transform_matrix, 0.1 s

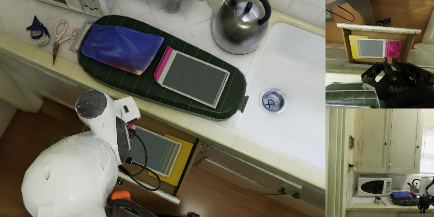R 351 85 33, 2 -3 -100, 23 97 -2, 25. Camera 171 -82 997, 28 3 -96, 12 -99 0
matrix: -0.972 0.235 0.020 0.351 0.234 0.972 -0.029 0.085 -0.026 -0.023 -0.999 0.033; gripper: 0.025

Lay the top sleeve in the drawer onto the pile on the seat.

matrix: -0.970 0.244 0.002 0.353 0.244 0.970 -0.009 0.090 -0.004 -0.008 -1.000 -0.015
